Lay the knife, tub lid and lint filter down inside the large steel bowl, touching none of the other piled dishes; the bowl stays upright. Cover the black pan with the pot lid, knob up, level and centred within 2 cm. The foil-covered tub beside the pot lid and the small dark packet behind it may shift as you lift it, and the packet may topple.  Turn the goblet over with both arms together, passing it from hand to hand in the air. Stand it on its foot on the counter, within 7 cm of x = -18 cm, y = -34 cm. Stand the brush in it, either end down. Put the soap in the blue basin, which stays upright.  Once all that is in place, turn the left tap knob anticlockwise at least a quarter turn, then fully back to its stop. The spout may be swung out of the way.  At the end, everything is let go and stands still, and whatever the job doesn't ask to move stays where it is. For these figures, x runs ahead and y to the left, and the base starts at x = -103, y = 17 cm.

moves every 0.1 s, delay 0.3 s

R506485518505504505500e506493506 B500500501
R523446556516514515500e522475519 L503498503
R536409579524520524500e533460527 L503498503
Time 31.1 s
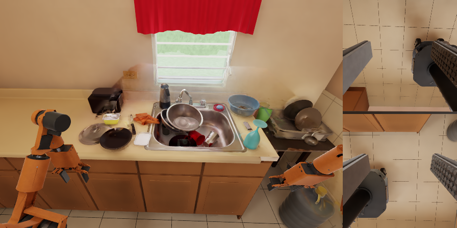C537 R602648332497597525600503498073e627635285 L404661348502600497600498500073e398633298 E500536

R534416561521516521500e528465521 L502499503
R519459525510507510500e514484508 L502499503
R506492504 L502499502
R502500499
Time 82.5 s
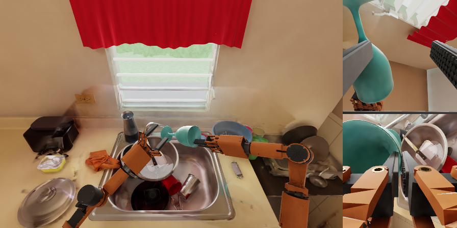C536 R527623371430545555554584500004e582646276 L494615381563471572451413507071e404655255 E500536

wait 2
R500503499499499498497e502499504 Le508501496
R501511497498495492497e510495513 Le508501496
R507521494497490485497e522490525
R518529492495486478497e532484535
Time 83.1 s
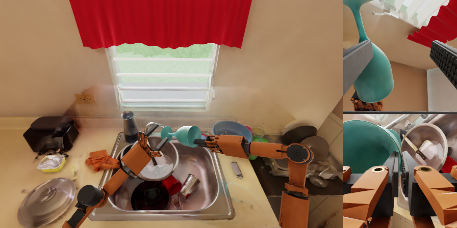C536 R527623371430545555554584500004e582646276 L494615381563471572451413508071e404655255 E500536

R535534491493485472497e539476542
R555533491490485469497e545469545
R575527490487488468497e548462544
R591515489486492468497e549458539
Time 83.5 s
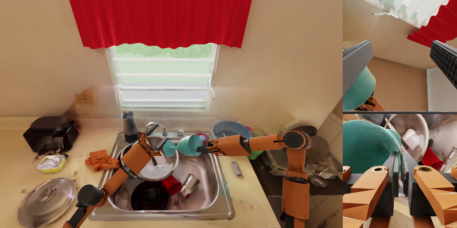C536 R533634368436565540573568505004e593640288 L494615381563470572451413507071e405655254 E500536

R597502486485495471497e546456533
R593491483484498475497e542458526
R581484482486500480497e536462519
R561483485489501486497e527471512
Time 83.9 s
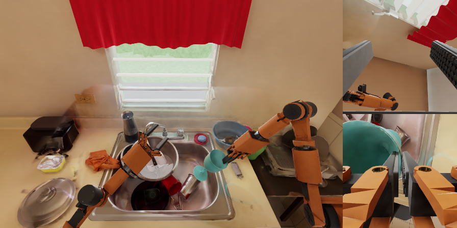C536 R564644362469594516595530510004e611626304 L494615381563470572451413507071e406655254 E500536

R537488490493502492497e516482506
R514495496498501497497e506493502
R502499499
hold
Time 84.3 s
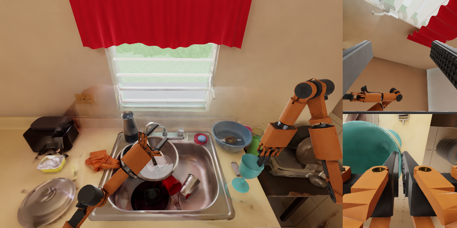C536 R594639356494600498600506507004e625612312 L494615381563471572451413507071e406655254 E500536

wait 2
R500512501e501506495 Le506501497
R500533501e502519485 Le506501497
R501537499e503522482
R501520498e502512490
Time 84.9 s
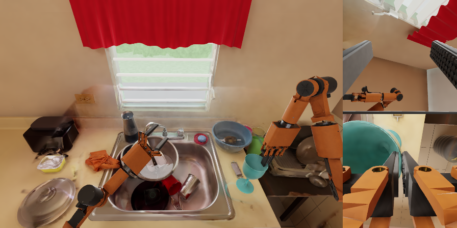C536 R596638355496600497600505506004e626611312 L494615381563471572451413507071e406655254 E500536

R500505499
hold
hold
hold
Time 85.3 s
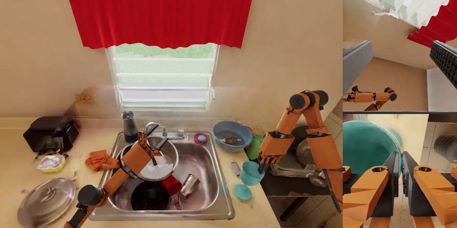C536 R596650355496600496600504507004e627617307 L494615381563471572451413507071e407655254 E500536

R500500500500500500540
R500500500500500500540
R500500500500500500540
R500500500500500500529
R500490501500500500515
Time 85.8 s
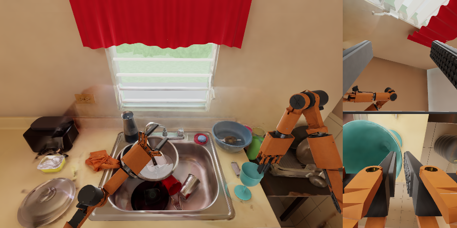C536 R596650355496600496600504507020e627617307 L494615381563471572451413507071e407655254 E500536

R500481501500500500508
R500474512
R499470522
R499469527
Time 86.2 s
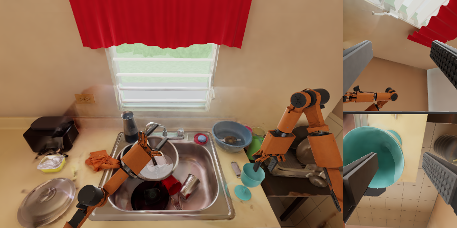C536 R597647355496600496600504507057e626615309 L494615381563471572451413507071e407655254 E500536

R499469528
R499482516e490485512
R498495505
R500500500
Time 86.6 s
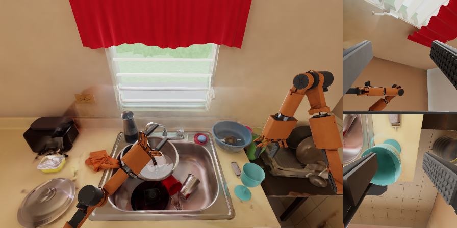C536 R597635364496600496600504506057e625606316 L494615381563471572451413507071e407655253 E500536

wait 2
R497508507501501501500e496505499
R489529523502502502500e485514498
R482556537502503501500e472523496
R481577540502502499500e463529492
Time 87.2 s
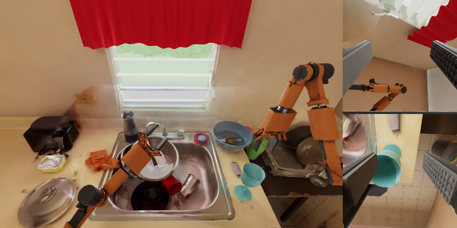C536 R597632368496600497600505506057e621603319 L494615381563471572451413507071e407655254 E500536

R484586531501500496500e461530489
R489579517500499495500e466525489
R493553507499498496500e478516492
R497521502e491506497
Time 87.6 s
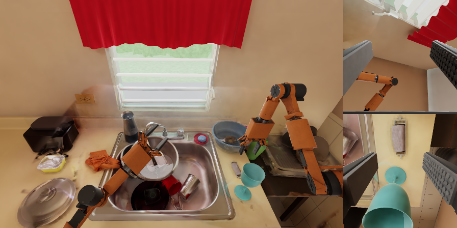C536 R591657382497600501600503503057e611611317 L494615381563471572451413507071e407655253 E500536

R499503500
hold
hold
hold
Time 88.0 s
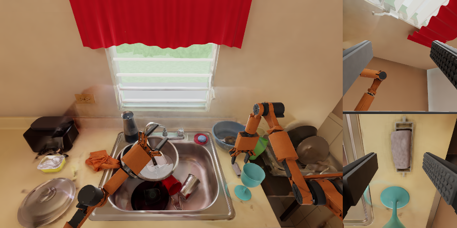C536 R589675385501600500600499505057e603617314 L494615381563471572451413507071e407655253 E500536

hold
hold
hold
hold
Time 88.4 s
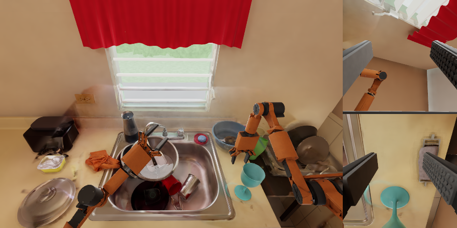C536 R589675385501600500600499505057e602617314 L494615381563471572451413507071e407655253 E500536

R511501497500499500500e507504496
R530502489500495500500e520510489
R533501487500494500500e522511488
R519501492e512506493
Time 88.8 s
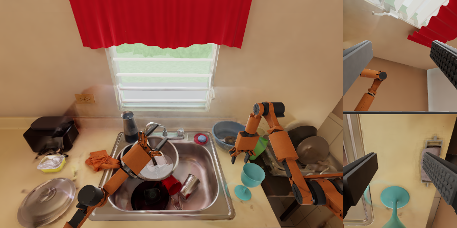C536 R588675385501600500600499506057e603617313 L494615381563471572451413507071e407655253 E500536

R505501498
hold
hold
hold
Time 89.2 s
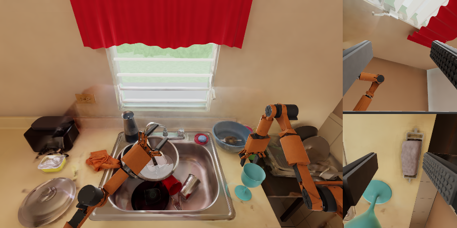C536 R599675382501600500599499511057e609620311 L494615381563471572451413507071e407655253 E500536

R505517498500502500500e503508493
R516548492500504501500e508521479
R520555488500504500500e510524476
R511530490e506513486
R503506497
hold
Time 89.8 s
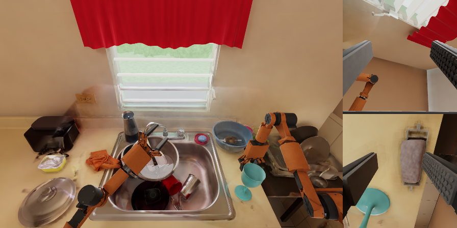C536 R601687379500600500600500508057e610624307 L494615381563471572451413507071e407655254 E500536

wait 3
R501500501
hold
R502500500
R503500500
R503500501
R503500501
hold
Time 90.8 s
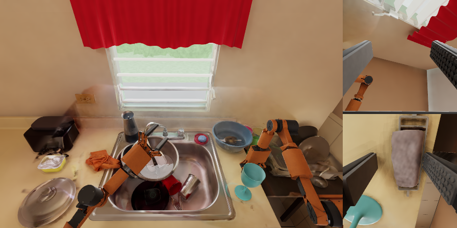C536 R603691379500600500600500507058e611626304 L494615381563471572451413507071e407655253 E500536

R501500501
R502500501
R503501501
R503501500
